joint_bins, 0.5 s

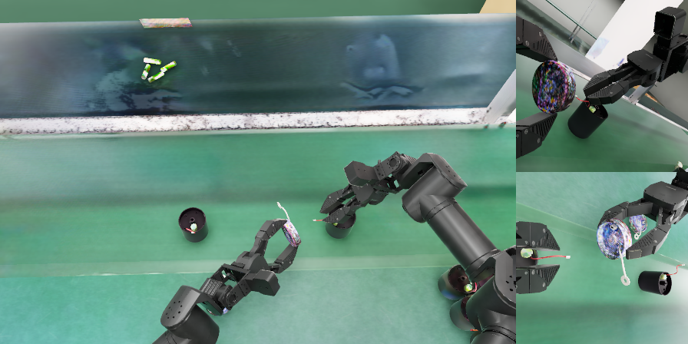R joints -73 -47 78 -68 -30 6 80, 527 -173 114, -15 59 -79, 98 19 -5, 21. L joints -12 29 -43 -119 -26 24 -16, 475 -65 122, 73 -64 -25, -57 -36 -74, 74. Camera 59 23 1210, 48 -1 -88, -3 -100 0

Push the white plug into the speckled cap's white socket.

130 129 129 127 128 128 125 46 128 128 128 128 128 128 128 141
